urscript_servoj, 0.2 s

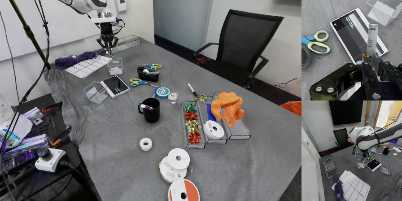R joints 27 42 -2 -78 -17 91 -29, 573 187 186, -30 -47 -83, -84 54 0, 13. Camera 265 -714 605, 40 62 -67, 81 -59 -6
servoj([0.4684, 0.7373, -0.0306, -1.3588, -0.2881, 1.5898, -0.5037])
rq_move(217)

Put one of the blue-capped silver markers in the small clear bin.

servoj([0.4878, 0.8832, -0.0294, -1.1432, -0.2812, 1.4906, -0.5109])
rq_move(254)
